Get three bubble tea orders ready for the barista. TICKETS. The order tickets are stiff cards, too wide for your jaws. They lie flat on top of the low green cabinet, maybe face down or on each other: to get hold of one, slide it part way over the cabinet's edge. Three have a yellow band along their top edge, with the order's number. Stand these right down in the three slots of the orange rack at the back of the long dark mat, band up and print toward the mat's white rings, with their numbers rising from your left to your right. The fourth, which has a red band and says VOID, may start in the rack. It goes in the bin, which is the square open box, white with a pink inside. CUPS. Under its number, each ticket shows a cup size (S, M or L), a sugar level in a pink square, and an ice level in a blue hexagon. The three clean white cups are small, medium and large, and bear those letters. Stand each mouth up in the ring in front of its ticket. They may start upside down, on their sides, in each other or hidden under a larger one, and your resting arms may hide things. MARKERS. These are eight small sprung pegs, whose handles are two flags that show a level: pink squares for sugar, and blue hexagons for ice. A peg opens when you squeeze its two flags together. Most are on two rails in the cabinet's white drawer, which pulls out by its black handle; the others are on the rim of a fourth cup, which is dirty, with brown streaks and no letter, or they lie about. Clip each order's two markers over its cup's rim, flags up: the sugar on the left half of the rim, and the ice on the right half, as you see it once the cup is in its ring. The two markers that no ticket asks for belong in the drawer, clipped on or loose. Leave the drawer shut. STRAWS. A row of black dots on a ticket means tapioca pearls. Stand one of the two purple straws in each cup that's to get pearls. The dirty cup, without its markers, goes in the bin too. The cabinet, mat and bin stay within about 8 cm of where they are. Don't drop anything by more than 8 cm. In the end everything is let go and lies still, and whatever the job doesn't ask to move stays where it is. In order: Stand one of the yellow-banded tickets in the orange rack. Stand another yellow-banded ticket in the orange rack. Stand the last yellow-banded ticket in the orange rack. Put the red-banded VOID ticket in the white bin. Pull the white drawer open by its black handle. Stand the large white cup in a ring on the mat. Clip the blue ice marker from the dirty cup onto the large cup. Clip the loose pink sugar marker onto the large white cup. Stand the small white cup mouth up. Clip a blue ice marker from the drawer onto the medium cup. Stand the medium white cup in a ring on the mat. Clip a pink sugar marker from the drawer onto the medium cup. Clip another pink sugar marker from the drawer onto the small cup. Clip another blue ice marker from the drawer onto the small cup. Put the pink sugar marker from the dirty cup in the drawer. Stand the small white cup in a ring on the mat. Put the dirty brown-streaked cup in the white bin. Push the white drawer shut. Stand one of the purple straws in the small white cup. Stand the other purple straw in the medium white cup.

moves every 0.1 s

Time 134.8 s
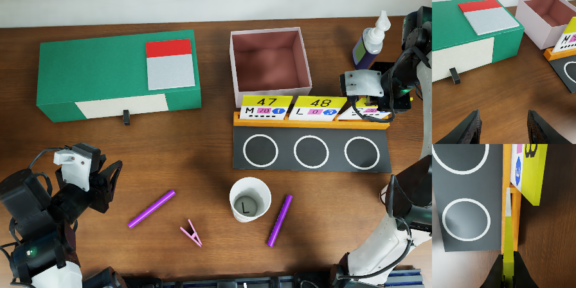C569 R589681347493599508501492600006 L449671308540545580592485463034

R512515519495506494495 L463488493491481509500
R509512511496504495495 L461488493490480509500
R506507505498502496495 L461489492489479509500
R505504505499502497495 L460489492489479509500
R504504504499501497495 L459490491488478508500
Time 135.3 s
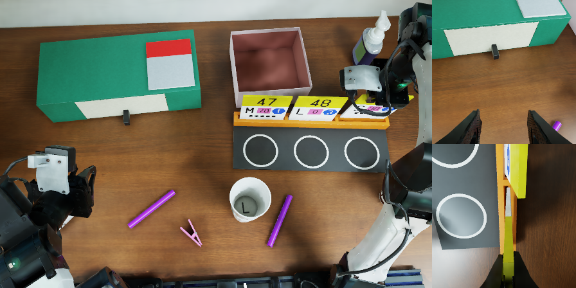C569 R591684349496600506505494600006 L437668303514558580599489491034

R504504504499501497495 L459490490487478507500
R504504504 L461492490487479506500
R503504503 L464493491488481505500
R502503501 L469494492490483505500
L478494496493488504500
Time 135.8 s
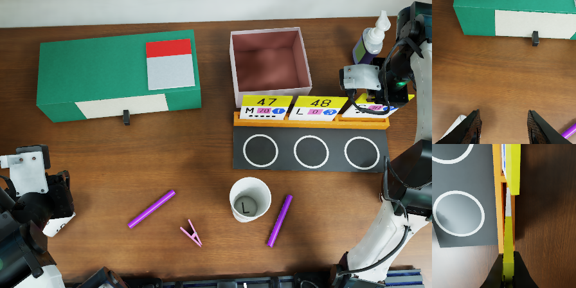C569 R592685350499600505505495600006 L425666299493569572599494515034

L481495496494490503500
L483495496494491502500
L483495497494492502500
L484494497495492503500
L485495497495493503500
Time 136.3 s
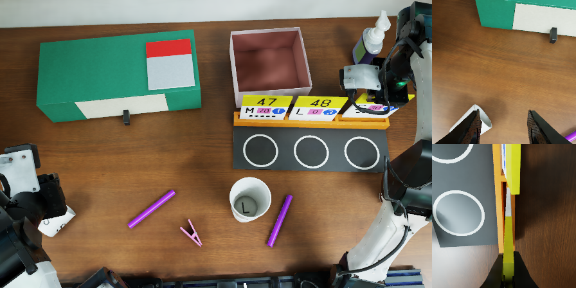C569 R592685350499600505505495600006 L421665298485573567597497524034

L485494497495493502500
L485494497495493502500
L488495499496494502500
L491496499498496502500
L493496500498498501500
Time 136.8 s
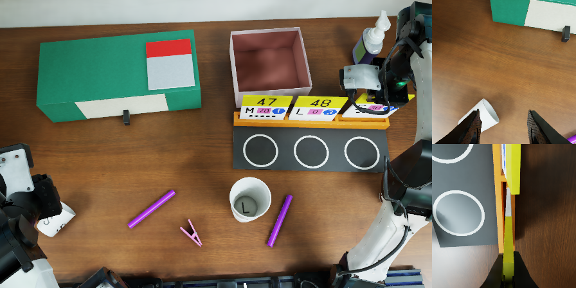C569 R592685350499600505505495600006 L418665296481575563595499530034

L494496501
L495496502
L496495502
L496497501
L498498500
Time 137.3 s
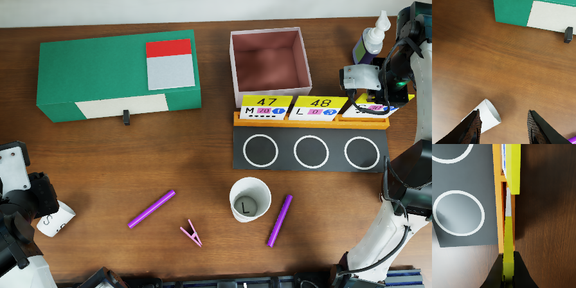C569 R592685350499600505505495600006 L417664297480576562595499531034

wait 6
R499501500
R498501499499500500495
R498502499
R498503499
R498504499
R499505499498500501495
R498506498
R499507499
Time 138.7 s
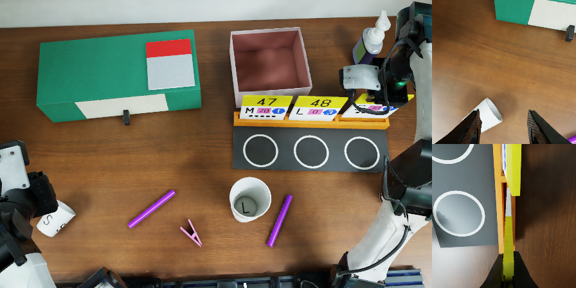C569 R592685350499600505505495600006 L417665297480577561595500531034

R499508499
R499510499497500501495
R499512498496500501495
R499513499495500501495
R499513500496500501495
R499512501496500500495
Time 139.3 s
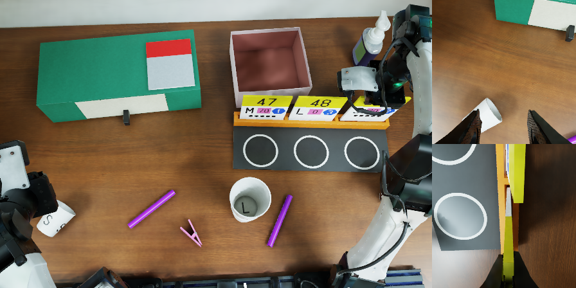C569 R592689350498600501505499600006 L417665297480577561595500531034

R499511502
R499511503
R499509503498500500495
R499510502497500500495
R499511503497500500495
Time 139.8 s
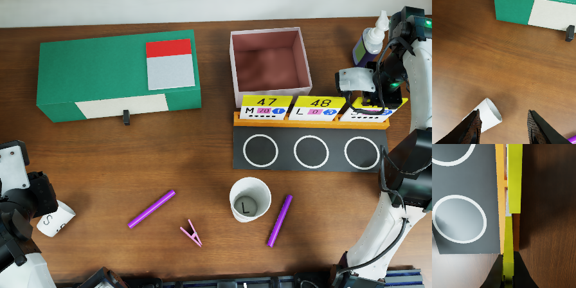C569 R592692351498600498505502600006 L417665297480577561595500531034

R499509503
R499505502
R499502501
R499502501
R499502501
R499502501
R499502501
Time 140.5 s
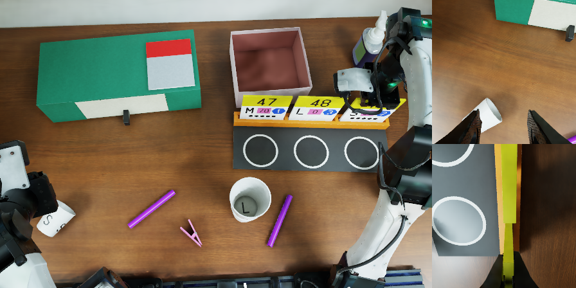C569 R591693351498600497505503600006 L417665297480577561595500531034

hold
hold
R500501500500500500531
R500501500500500500531
R500501500500500500520
hold
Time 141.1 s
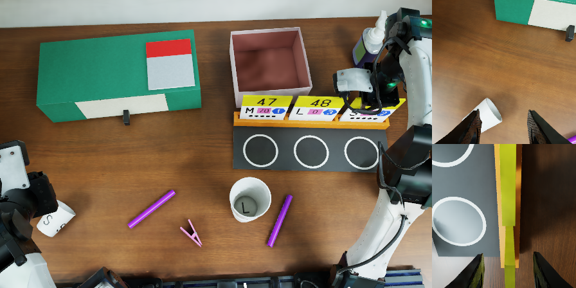C569 R591694351498600497505503600035 L417665297480577561595500531034

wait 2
R500495499
R500490499502500499500
R500484501505500499500
R500479501506500499500
R500472500508500499500
R500466500510500498500
R501467501510500498500
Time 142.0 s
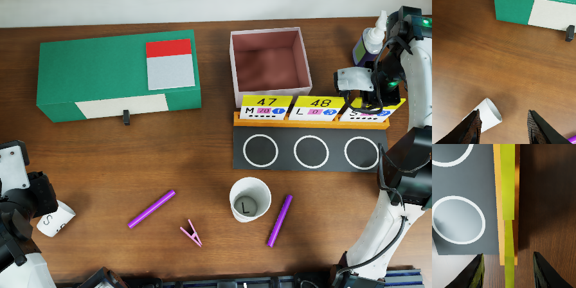C569 R591691351499600499505501600035 L417665297480577561595500531034

R500471500508500498500
R500478499506500499500
R500482500505500499500
R500482500505500499500
R500482500505500499500
R500483500505500499500
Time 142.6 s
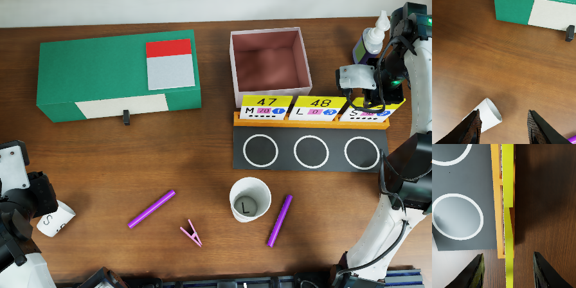C569 R591687351499600503505497600035 L417665297480577561595500531034

R501487500504500499500
R500493500
hold
R500503500
R500503500
R500503500
R500503500
R500503500
R500502500
R500502500
R500502500
R500502500
R500502500 L507503513500500500507
